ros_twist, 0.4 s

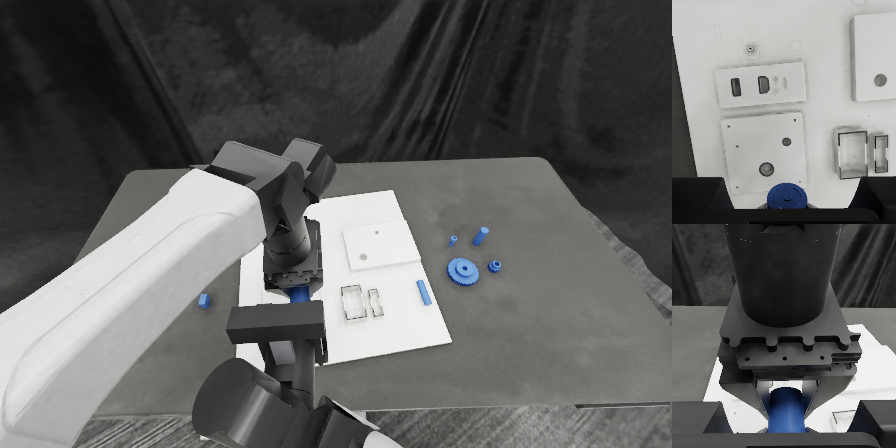R 322 45 112, 96 0 -27, 0 -100 0, 29. L 350 45 117, 20 -1 -98, 1 -100 1, 30. Camera 157 -11 544, 61 -2 -79, -6 -100 -2

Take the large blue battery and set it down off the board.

right_twist: {linear: {x: -0.031, y: -0.015, z: 0.005}, angular: {x: 0.00, y: 0.01, z: 0.01}}
right_gripper: {position: 0.050}
left_twist: {linear: {x: -0.002, y: -0.001, z: 0.000}, angular: {x: 0.00, y: 0.00, z: 0.00}}
left_gripper: {position: 0.000}
